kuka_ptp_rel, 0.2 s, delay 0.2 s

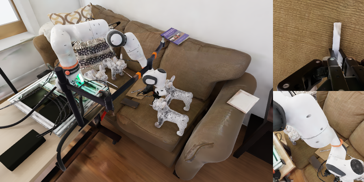R joints -37 83 -22 -76 24 148 21, 313 -542 38, -21 -3 -98, 97 11 -21, 11. Camera -531 -898 1138, 59 38 -71, 55 -84 0

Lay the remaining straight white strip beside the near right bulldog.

PTP_REL {A1 0.01, A2 0.05, A3 -0.06, A4 0.08, A5 0.08, A6 -0.06, A7 -0.05}
GRIP(0.3)
